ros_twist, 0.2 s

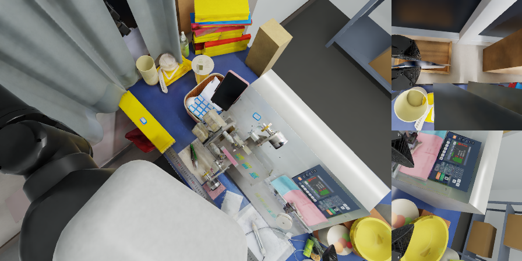R 378 -448 221, 76 30 -58, 39 -92 2, 92. L 333 617 239, 36 12 -93, 2 -99 -12, 8. Camera 174 23 857, 15 18 -97, 76 -65 0

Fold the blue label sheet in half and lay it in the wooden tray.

right_twist: {linear: {x: 0.000, y: 0.000, z: 0.000}, angular: {x: 0.00, y: 0.00, z: 0.00}}
right_gripper: {position: 0.092}
left_twist: {linear: {x: -0.005, y: 0.039, z: 0.009}, angular: {x: 0.27, y: 0.03, z: 0.05}}
left_gripper: {position: 0.000}
